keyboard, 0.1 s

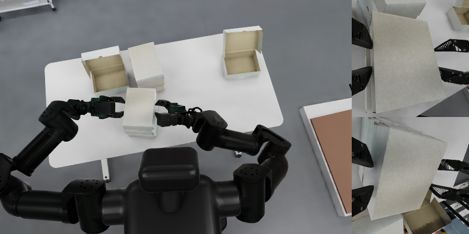R -103 1150 395, -65 65 40, 5 -49 87, 35. L -253 1147 403, 54 80 27, -5 35 -94, 34. Camera 1320, -1 95 30, 100 1 0

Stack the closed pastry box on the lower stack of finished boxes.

R> f3 x1 L> f3 s1 x1
